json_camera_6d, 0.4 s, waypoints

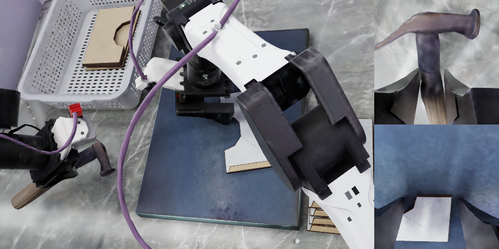R 65 -41 802, 0 49 87, -3 -87 49, 71. L -221 76 793, 59 10 80, 40 83 -39, 30. Camera 717, -30 -45 -84
{"right": {"position": [0.065, -0.041, 0.802], "rotation": [-0.999, 0.029, -0.015, -0.032, -0.870, 0.492], "gripper": 0.071}, "left": {"position": [-0.221, 0.076, 0.793], "rotation": [0.703, -0.552, -0.447, 0.402, 0.828, -0.391], "gripper": 0.030}}

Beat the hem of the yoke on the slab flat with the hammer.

{"right": {"position": [0.065, -0.041, 0.802], "rotation": [-0.999, 0.029, -0.015, -0.032, -0.870, 0.492], "gripper": 0.072}, "left": {"position": [-0.248, 0.091, 0.818], "rotation": [0.662, -0.618, -0.424, 0.293, 0.734, -0.613], "gripper": 0.000}}
